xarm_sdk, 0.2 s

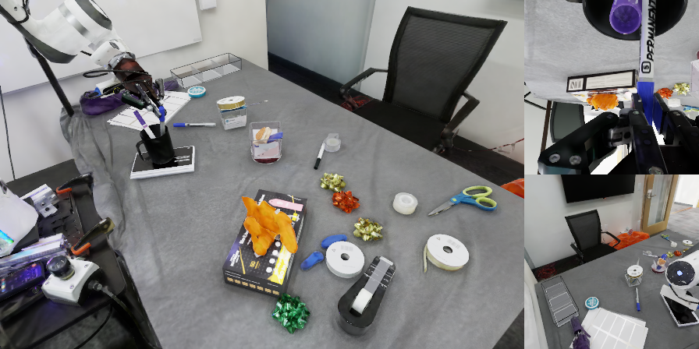R 446 50 194, 18 -75 -63, 97 25 -2, 16. Camera 268 -735 604, 40 63 -67, 81 -58 -5
arm.set_servo_cartesian([445.7, 49.9, 193.8, -178.4, 50.9, 105.5])
arm.set_gripper_position(151)

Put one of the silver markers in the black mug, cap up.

arm.set_servo_cartesian([445.8, 55.5, 188.9, -179.1, 49.9, 105.5])
arm.set_gripper_position(287)
